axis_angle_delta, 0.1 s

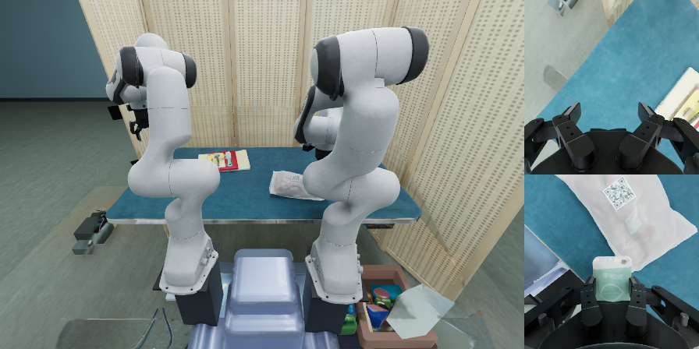R 329 -241 133, -3 0 -100, 78 -62 -2, 43. L 534 596 222, 0 0 -100, 71 -71 0, 85. Camera -593 -40 728, 85 5 -53, 6 -100 0

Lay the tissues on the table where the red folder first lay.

right position: 1.0 -9.1 -0.4; rotation: 0.02 -1.00 -0.09 1.4; gripper: 0.3
left position: 0.0 0.0 0.0; gripper: 8.5
